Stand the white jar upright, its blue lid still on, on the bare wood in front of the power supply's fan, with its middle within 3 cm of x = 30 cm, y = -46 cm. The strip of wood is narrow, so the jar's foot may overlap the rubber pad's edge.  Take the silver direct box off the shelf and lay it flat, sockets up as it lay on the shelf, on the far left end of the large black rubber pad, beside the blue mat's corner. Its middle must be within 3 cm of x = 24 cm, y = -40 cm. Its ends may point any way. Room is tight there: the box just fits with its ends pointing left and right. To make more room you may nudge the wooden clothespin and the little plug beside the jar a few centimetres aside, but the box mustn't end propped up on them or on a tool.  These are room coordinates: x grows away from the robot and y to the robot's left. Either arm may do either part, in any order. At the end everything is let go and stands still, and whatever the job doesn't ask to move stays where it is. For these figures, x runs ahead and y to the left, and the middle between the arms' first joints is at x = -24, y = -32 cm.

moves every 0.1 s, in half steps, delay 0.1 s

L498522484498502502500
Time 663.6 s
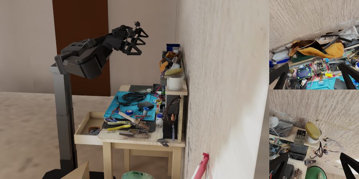C520 R509590656593537490501472404099e442584594 L522592766593535490478532408099e469587841

L497542468496504504500
L494566448499510508500
L492574443499512510500e545492455
L492570447497510510500e545490453
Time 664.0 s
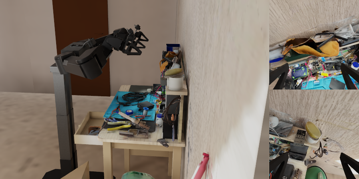C520 R509590656593537490501472404099e442584594 L522600760592537487476527407099e473588837

L490542465503506508500
L492534461498508502494
L494552458496506504494
L490574447497510510500
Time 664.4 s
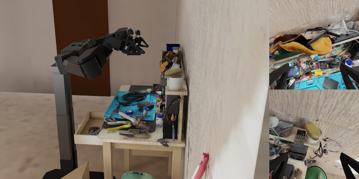C520 R509590656593537490501472404099e442584594 L521608754590539483473524407095e479587831

L492552459501510508500
L494546464499506506500
L496550460496506504500
L490572445497510510500
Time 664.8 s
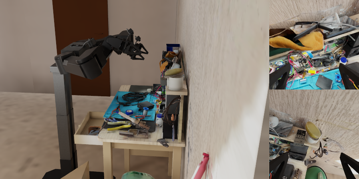C520 R509590656593537490501472404099e442584594 L520619745588543478467520408093e487593823

L494554464499506508500
L496546466499506506495
L500548460496504504495
L497570450495506509500
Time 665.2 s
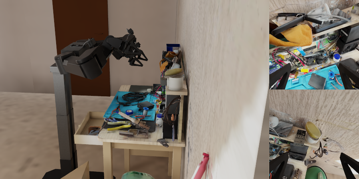C520 R509590656593537490501472404099e442584594 L518629738584547473463516409088e492600817

L498550462499506506500e517564474
L499548470497504506500e510570481
L504550463493502507500
L497566450495504511500
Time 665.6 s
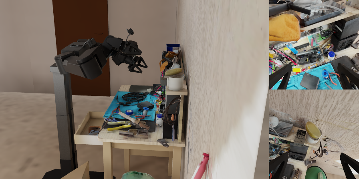C520 R509590656593537490501472404099e442584594 L517639731582549469458512410088e495612811

L498546464497504508500
L503544468496502504495e498572480
L506550465494498505495e494588479
L503576457495498511500
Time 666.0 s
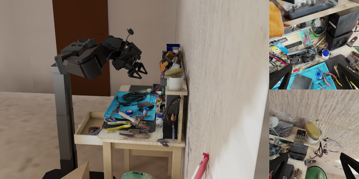C520 R509590656593537490501472404099e442584594 L517648724579551465456508411083e496624807

L503550468497500506500
L509540473496498504500
L512548466496496504500
L505574457497494508500e478592462
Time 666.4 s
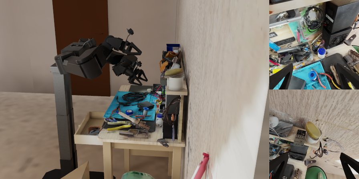C520 R509590656593537490501472404099e442584594 L518657718578551464456504410083e494637802

L503556470499496508500e477578476
L512556479499492506495
L520554476498490502495
L516570464499490506500
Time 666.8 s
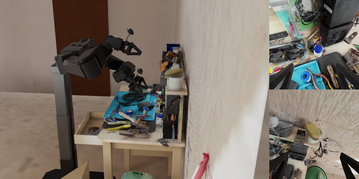C520 R509590656593537490501472404099e442584594 L519667712578552466459503409077e491650797

L505560473501494508500
L514552478500490504500e473556471
L524554475500486502500e468560463
L519578468499482508500
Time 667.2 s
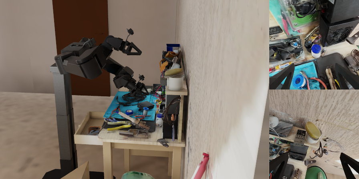C520 R509590656593537490501472404099e442584594 L521676708578554469462501407077e488657792

L512560479501490506500
L519548486500488504500
L523546487500486502500
L516554480502486504500
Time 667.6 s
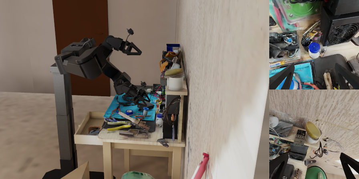C520 R509590656593537490501472404099e442584594 L525687703580554476471500404077e483667784

L508552483503488506500
L511538489502490504500e471534475
L508524495500494504500e476528486
L504524498498494504495
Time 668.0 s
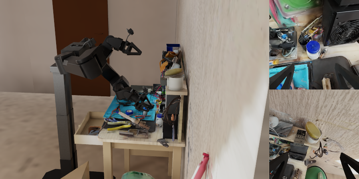C520 R509590656593537490501472404099e442584594 L526694701581556480476500403077e480671779

L506522495500496502495
L507520493500494502500
L501522492500494504500
L501522492500496504500
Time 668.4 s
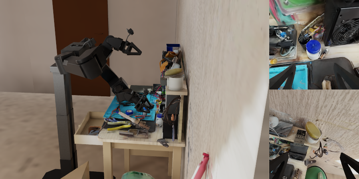C520 R509590656593537490501472404099e442584594 L527696700581556482478501402072e478673777

L503522492500496504500
L504520496500496504500e482518486
L500516496e483516490
L498510500
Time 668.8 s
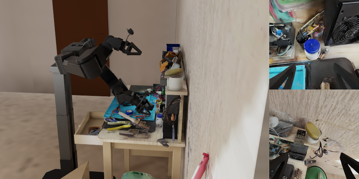C520 R509590656593537490501472404099e442584594 L528699699581556483480500402072e476675775

L498506500
hold
hold
L518516498
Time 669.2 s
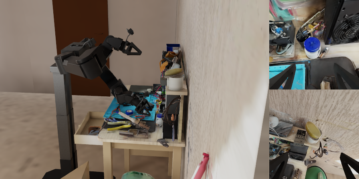C520 R509590656593537490501472404099e442584594 L528699699581557484480500402072e475676775

L534530498
L544544501
L549546503
L544542499
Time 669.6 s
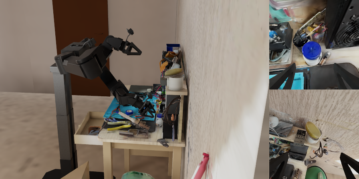C520 R509590656593537490501472404099e442584594 L536704697581556483479500402072e474677773

L538538498
L528530499
L522522500
L514510500
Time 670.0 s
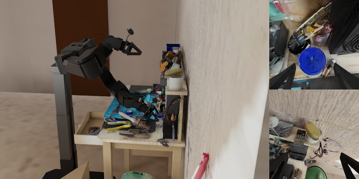C520 R509590656593537490501472404099e442584594 L542710697581557484480501402072e474678771

L506504499
L502498500498498500460
L502498498498498500460
L502498496498500500460
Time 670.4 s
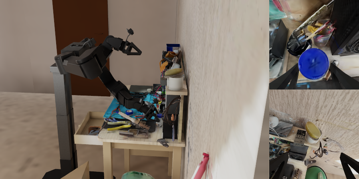C520 R509590656593537490501472404099e442584594 L543711697581557485481501402049e474678770

L502498496500500500460
L500500500500500502460
L500500498500500500460
L496486496
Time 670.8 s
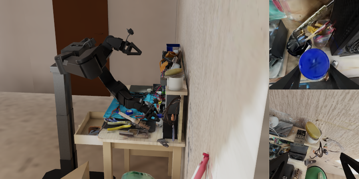C520 R509590656593537490501472404099e442584594 L543711697581557484481500402049e474677770

L489472495
L487460491
L487450487500504496490
L495460492499504494490
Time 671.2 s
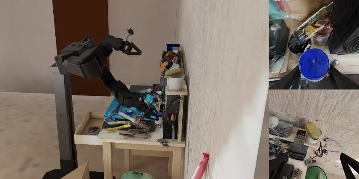C520 R509590656593537490501472404099e442584594 L540707696579560486482500402049e475677769

L504472496499504492490
L504488504
L505492506
L503492506
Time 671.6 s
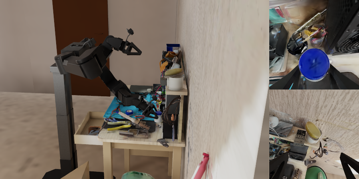C520 R509590656593537490501472404099e442584594 L539705695580559484481499402049e476676769

L503492508
L503494506
L505496506
L504496502
L502496502
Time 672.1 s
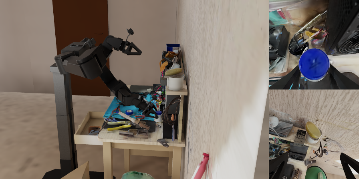C520 R509590656593537490501472404099e442584594 L540704695580558484481500402049e476676770

hold
hold
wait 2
L500500482500508500490
L498500462500514500490
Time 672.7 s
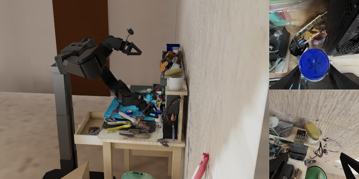C520 R509590656593537490501472404099e442584594 L540703694580557482479500402049e476675770

L496504442500520502490
L492508426500526504490
L489506439500518502490
L492504441498516502490
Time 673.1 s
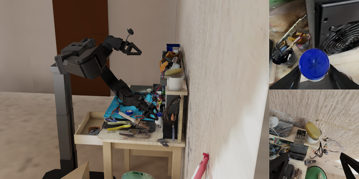C520 R509590656593537490501472404099e442584594 L539703684578556471464501407049e478674768

L492510441498520504490
L494508442500518504490
L495512452500514502490e511484473
L496520462498510504490
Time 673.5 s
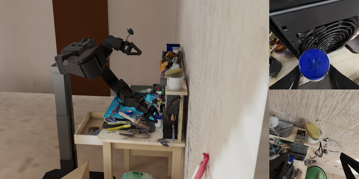C520 R509590656593537490501472404099e442584594 L539704675573556461453500412049e479672764

L497526472500508504490
L497524476500504504490
L496516480
L494516485
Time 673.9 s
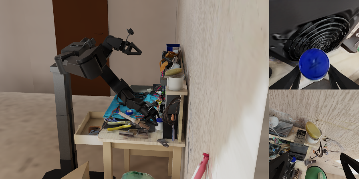C520 R509590656593537490501472404099e442584594 L540707672572556459450502414049e480671762

L495518487
L495522488
L495526490e501496490
L495526492e501496492
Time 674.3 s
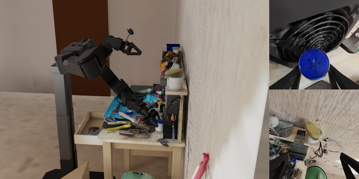C520 R509590656593537490501472404099e442584594 L539709671571556458449500414049e480671761

L497516494
L497504492
L495504492
L495504490
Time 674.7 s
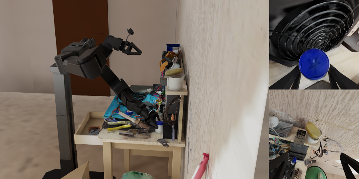C520 R509590656593537490501472404099e442584594 L540711671572556459449502414049e480670760

L495504490
L495504494
L496504498
hold
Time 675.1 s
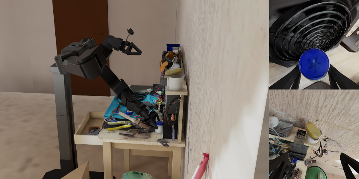C520 R509590656593537490501472404099e442584594 L539711670571557459449501414049e480670759

hold
L498502500500502502520
L500502500500502500520
L500502502500500500519
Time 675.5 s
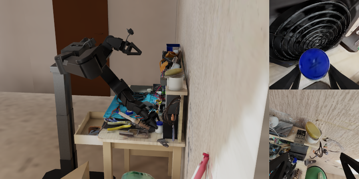C520 R509590656593537490501472404099e442584594 L539711670571557458449500414057e480670759

L503500506
hold
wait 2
R511520505504500498500 L489492507
R523540510508500497500 L479484512
